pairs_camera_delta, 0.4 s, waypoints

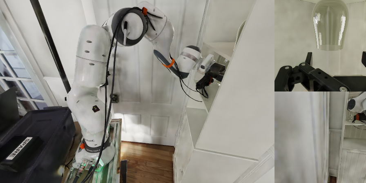R 497 -37 487, 57 52 -63, 82 -33 47, 88. Camera 355, -4 -85 -53

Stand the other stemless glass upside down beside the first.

position x=+18 y=+7 z=-17 rotation rx=-3.0 ry=+1.8 rz=-1.7 grip=+1
